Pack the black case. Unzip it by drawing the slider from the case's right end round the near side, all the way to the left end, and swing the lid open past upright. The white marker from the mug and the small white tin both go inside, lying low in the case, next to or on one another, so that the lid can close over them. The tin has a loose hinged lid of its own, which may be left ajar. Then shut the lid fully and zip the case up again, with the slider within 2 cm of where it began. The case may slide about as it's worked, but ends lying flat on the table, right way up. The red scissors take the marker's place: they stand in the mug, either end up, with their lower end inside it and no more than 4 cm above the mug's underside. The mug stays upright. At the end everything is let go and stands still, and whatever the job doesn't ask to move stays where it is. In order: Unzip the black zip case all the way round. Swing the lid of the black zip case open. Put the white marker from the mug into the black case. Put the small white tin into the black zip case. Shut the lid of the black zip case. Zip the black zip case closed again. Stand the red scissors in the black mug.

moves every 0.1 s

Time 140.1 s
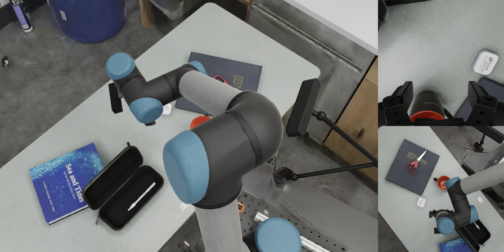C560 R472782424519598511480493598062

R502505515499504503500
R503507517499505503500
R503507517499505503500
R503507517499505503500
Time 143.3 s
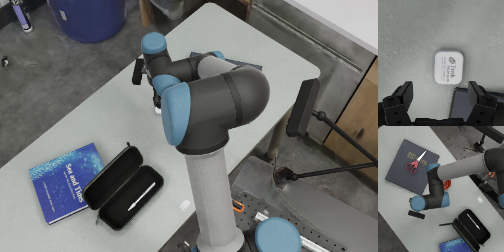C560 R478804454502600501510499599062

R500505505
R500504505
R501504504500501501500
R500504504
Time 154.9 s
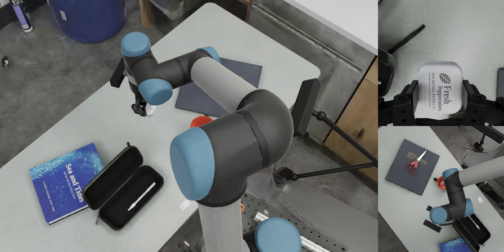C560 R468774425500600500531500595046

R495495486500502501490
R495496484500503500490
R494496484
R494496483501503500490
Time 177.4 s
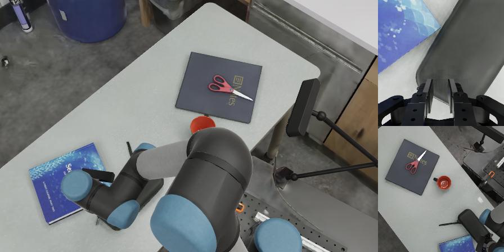C560 R437807351506599513598496482018

R490500495502513500500
R490500494503515500500
R486500492503518500500
R486500491502516500500
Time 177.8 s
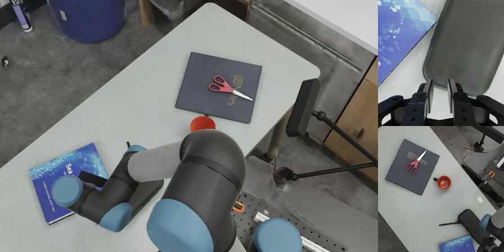C560 R434807349509599514593497463018

R486500491502513500500
R490500494501509500500
R491501494502509500500
R491501495502510500500
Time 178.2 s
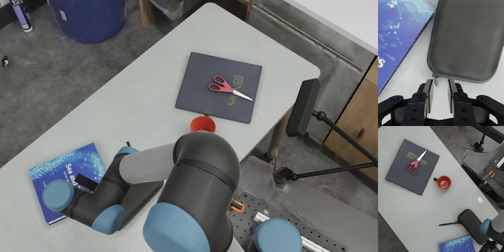C560 R430807346510598515587498451018

R490501493502512500500
R492500495501509499500
R493502496501509499500
R493503496502510500500
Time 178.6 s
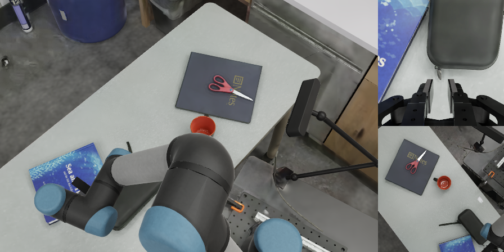C560 R427808345513598515580499440018

R493503496502511500500
R493502496502509500500
R495504498501505500500
R497505499
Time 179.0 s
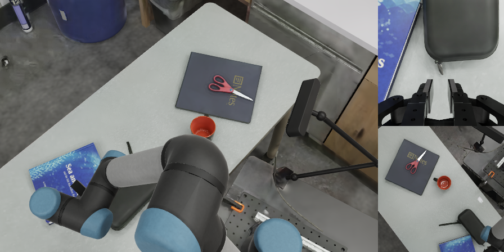C560 R426809343514598515574500433018

R499505500
R499505500
R499505499
R499505499
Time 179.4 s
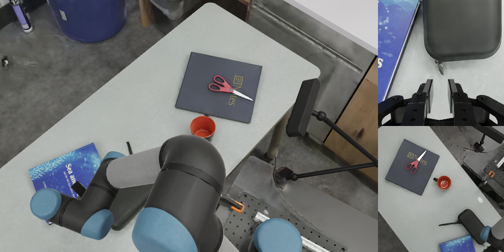C560 R425810343514598515574500433018

R499504499
R499504500
R499503500
R499503500
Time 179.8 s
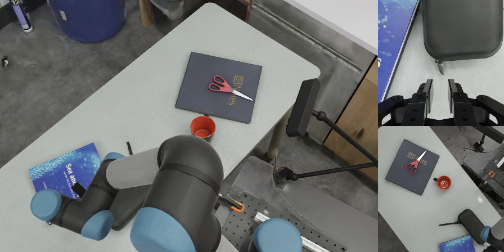C560 R425811343514598515574500433018

R499503499
R499504499
R499503499
R499503500
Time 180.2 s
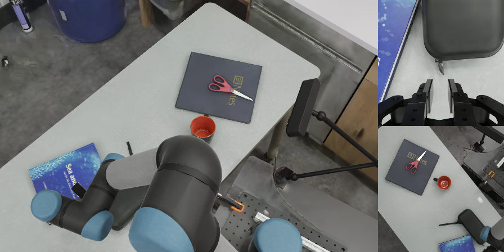C560 R425812343514598515574500433018

R499503500
R499504500
R499504499
R499503499
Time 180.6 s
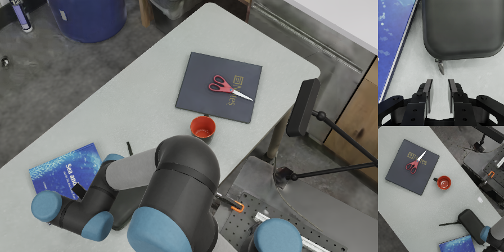C560 R425813343514598515574500433018

hold
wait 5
R501502502
R502505503
R503507504
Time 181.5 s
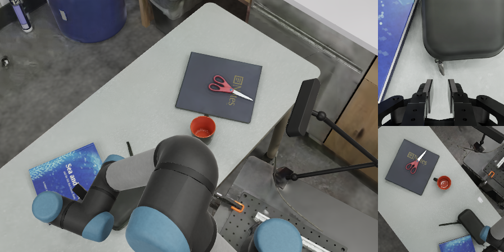C560 R425815343514598515574500433018

R503507504
R504507504
R504506503
R504506503
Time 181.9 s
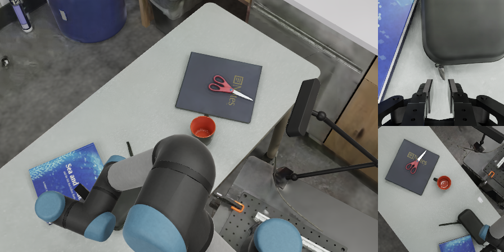C560 R426817344513598516574500433018

R503505503
R503505503
R503504502
R503504502
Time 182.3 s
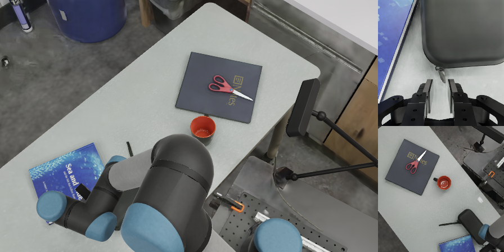C560 R426818345513598516574500433018

R503504502
R503504502
R503503502
R503503502
